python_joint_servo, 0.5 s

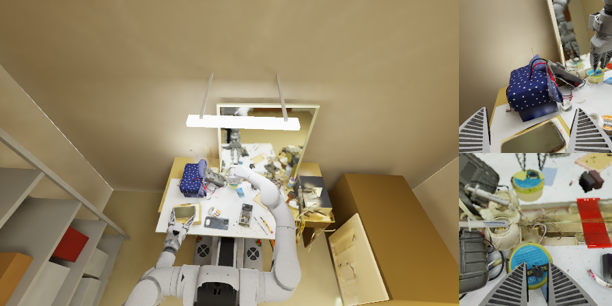R joints 8 -8 -121 -52 155 -30 -44, 694 -39 69, 39 0 -92, -2 -100 0, 28. L joints 164 36 -21 -167 -20 22 25, 370 251 226, 94 -2 -34, -13 -95 -29, 119. Camera -96 -50 1313, 65 4 -76, 5 -100 -1
right.servo_j([0.144, -0.134, -2.108, -0.915, 2.714, -0.528, -0.765])
right.gripper.move(0.028)
left.servo_j([2.859, 0.633, -0.362, -2.911, -0.355, 0.391, 0.445])
left.gripper.move(0.119)

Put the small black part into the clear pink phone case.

right.servo_j([0.118, -0.100, -2.120, -0.847, 2.698, -0.553, -0.737])
right.gripper.move(0.029)
